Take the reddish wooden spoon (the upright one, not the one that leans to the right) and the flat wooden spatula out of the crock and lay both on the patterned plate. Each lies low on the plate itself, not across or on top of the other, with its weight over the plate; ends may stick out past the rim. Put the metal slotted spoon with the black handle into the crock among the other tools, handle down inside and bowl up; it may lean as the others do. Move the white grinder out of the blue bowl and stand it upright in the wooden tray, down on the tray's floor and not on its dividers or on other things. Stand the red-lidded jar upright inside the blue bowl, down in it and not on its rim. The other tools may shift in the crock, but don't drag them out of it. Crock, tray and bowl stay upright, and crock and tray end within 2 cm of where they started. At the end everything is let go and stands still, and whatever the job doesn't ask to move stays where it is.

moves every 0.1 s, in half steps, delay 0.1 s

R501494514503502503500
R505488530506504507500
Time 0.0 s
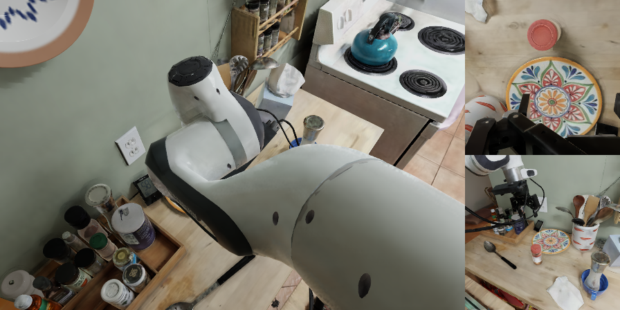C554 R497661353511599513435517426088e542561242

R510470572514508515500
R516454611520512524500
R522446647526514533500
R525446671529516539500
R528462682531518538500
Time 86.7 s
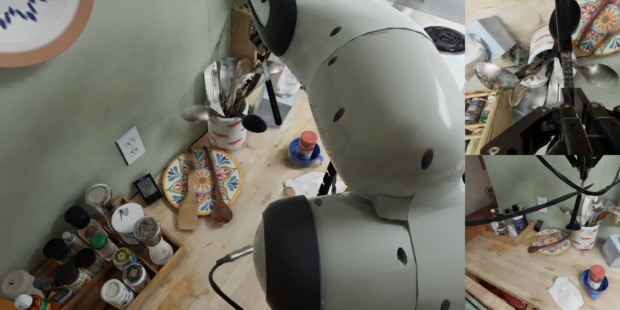C554 R521615407479595522426500433010e536569273

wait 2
R496494501507500503490
R491486504512500508490
R472470512530500516490
R458456515546500525490
R446462508560498532490
R439474493569496536490
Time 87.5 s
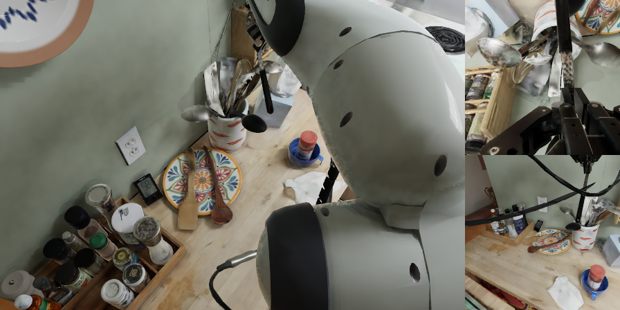C554 R516609414469586540426505432010e536567268

R448506477564494531490
R462532465557496524490
R478558464540498516490
R487570470531500510490
R496578482517502502490
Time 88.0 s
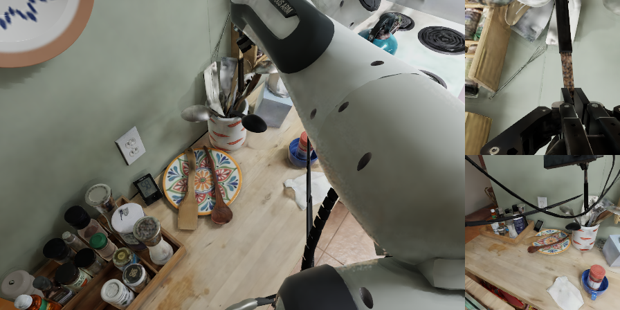C554 R508611414452561564428514432010e537563257

R500582492510504498490
R502582500505504495490
R502584508503504495490
R501586514503504495490
R502584518501504494490
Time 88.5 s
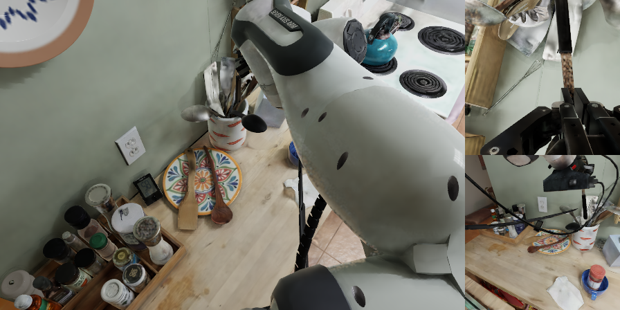C554 R507625414451558566427515433010e536564259

R504582518501504494490
R502580518501504494490
R502574518501504496490
R500574520
R503572522
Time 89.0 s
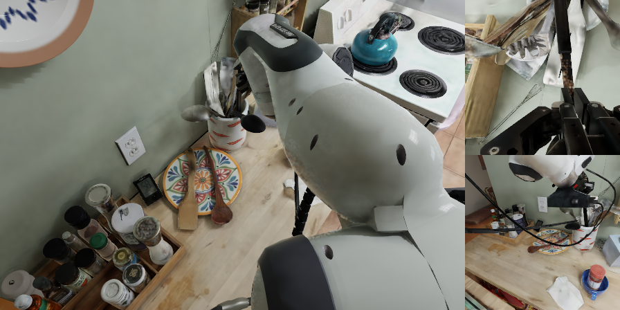C554 R508639417452558565427515433010e534566266

R503568524499502494490
R504566526497504495490
R504564528497504497490
R506562527497504497490
R506562527495504497490
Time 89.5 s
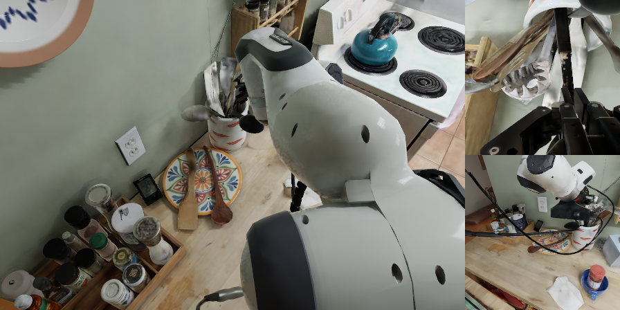C554 R508651419452560564427514433010e532569272

R506560527493504497490
R506556527494502499490
R504554526492502502490
R501554522490502502490
R498554519488502503490
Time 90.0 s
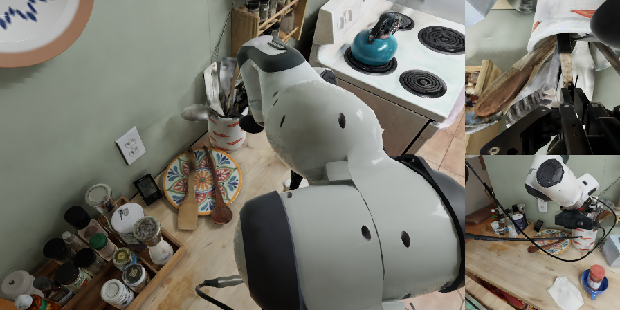C554 R509660423454563562427512433010e531573279

R498556517487502505490
R497552513487502505490
R496548511488500503490
R493534508490500502490
R493520504492500502490
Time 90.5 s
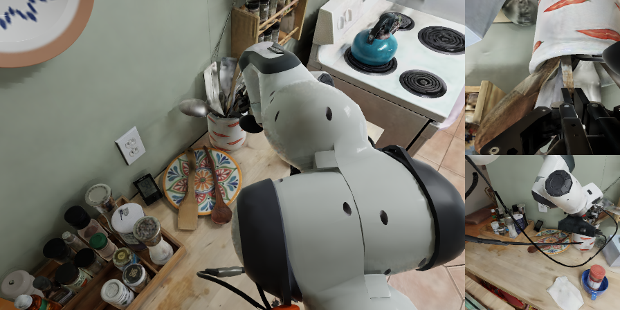C554 R510667425453565560426508433010e531576283

R492512500494500501490
R491508498
R491506498
R493506497
R493506497
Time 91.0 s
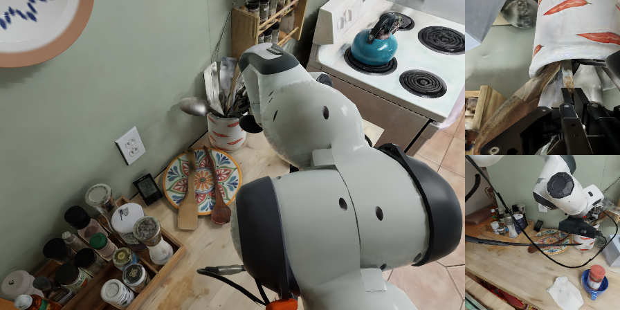C554 R510668426453565559426507433010e530577285

R496506499
R498506500
hold
hold
R504498501
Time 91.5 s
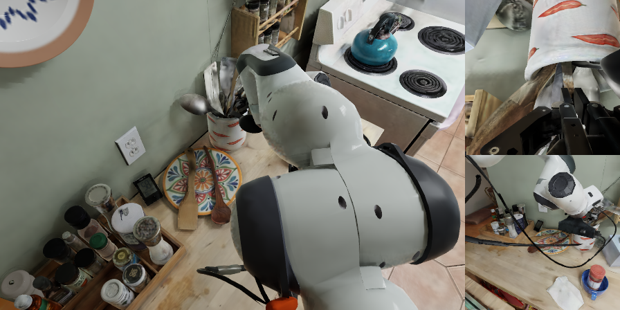C554 R509669425452566558426506433010e530577285

R502496502
R502498500
hold
hold
hold
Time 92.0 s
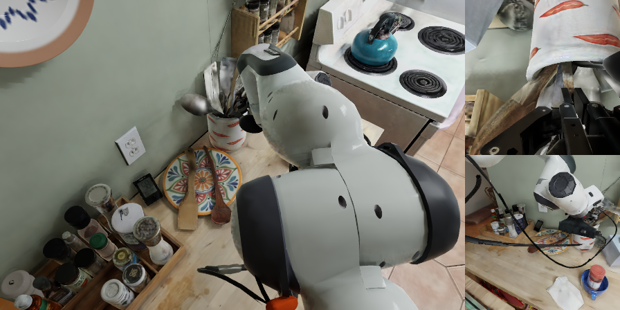C554 R509669426453566558426506433010e530577285

R500498498500500500522
R500498498500500500522
R500498498500500500521
R500500498500500500512
hold
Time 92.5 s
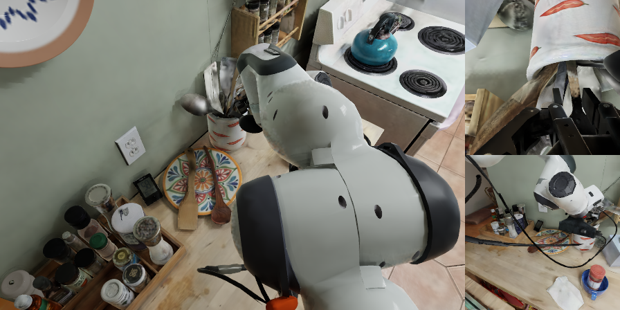C554 R509669426453566558426506433032e530577285

hold
hold
R508490488
R514482481
R527464465498500498500
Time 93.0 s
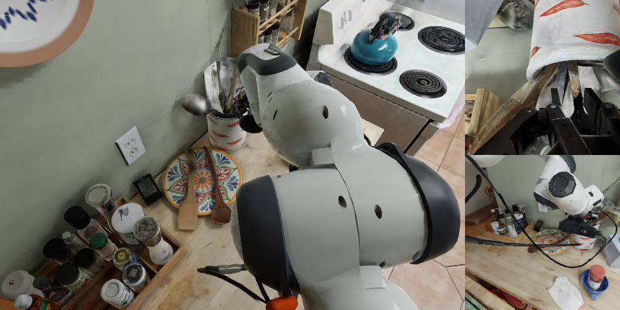C554 R509668426453566558426506433032e531576284

R538450449
R548434430489500494500
R555424414484500491500
R558408399477502487504
R557398389472502484505
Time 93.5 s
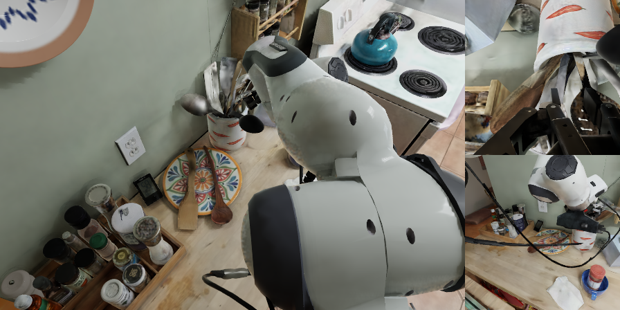C554 R518658419457572554427506432032e534571275

R554390384465504481514
R550384383463504480510
R541398397467506483513
R532410413472504484505
R522438442479504488507
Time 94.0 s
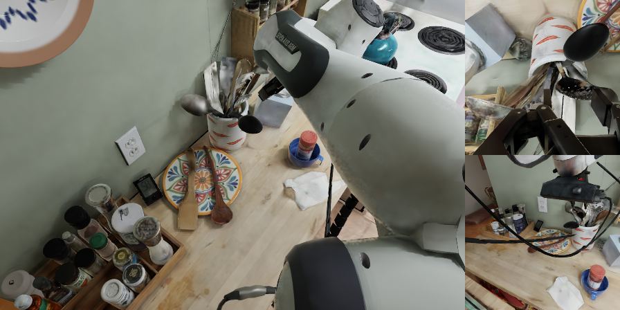C554 R528637400468587537427502432052e539564260

R515458464484504491500
R507480486491502496500
R503492497
hold
R501498504
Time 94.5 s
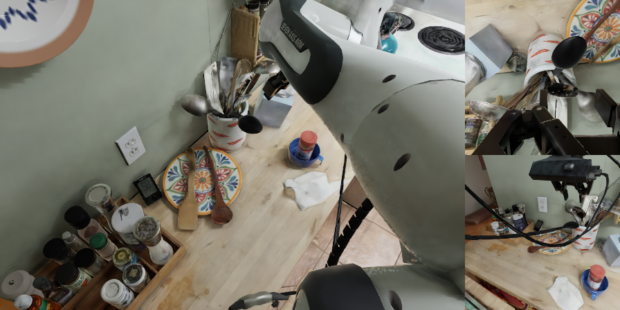C554 R529632395471590531426500433054e540563255

R499498504
R499498506
R499498506
R499500504
R497502505
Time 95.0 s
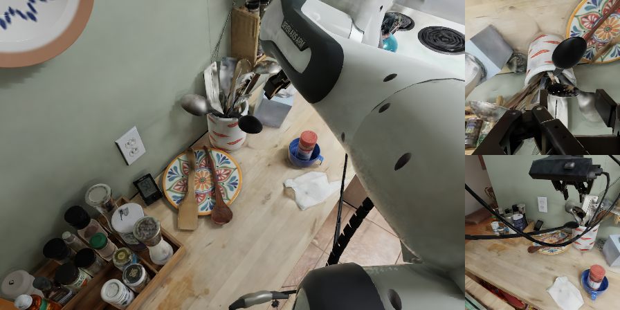C554 R530631395471591531426500433054e540563255

R497502503
hold
hold
hold
hold
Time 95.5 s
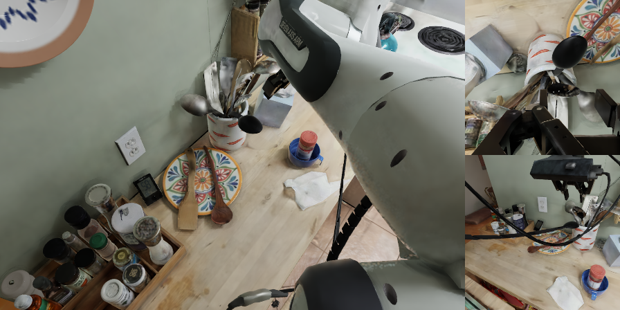C554 R529632396471591531426500433054e540563256

hold
hold
hold
hold
hold
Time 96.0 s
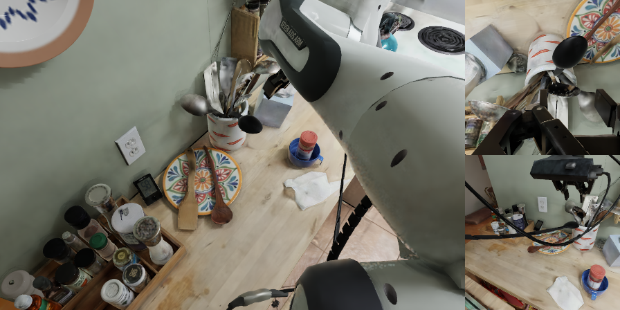C554 R529632396471591531426500433054e540563256

hold
hold
hold
hold
hold
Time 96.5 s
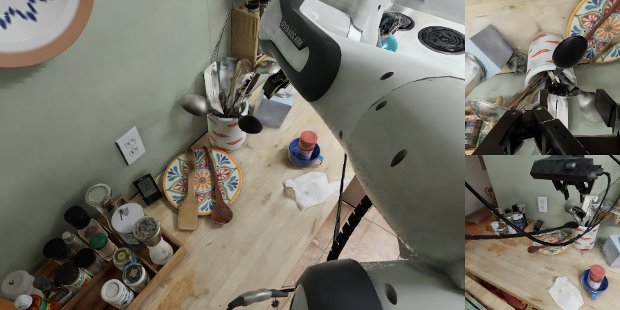C554 R529632396471591531426500433054e540563256

done
